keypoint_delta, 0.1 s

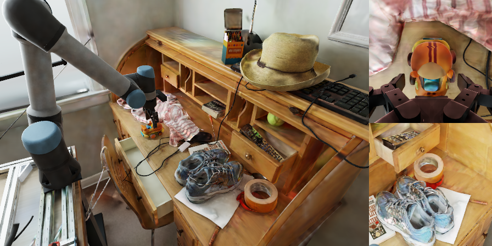R -177 648 907, 0 100 0, 53 0 -85, 85. Camera 856, 0 58 81, 100 0 0

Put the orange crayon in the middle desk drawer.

R510424460530500472488500540
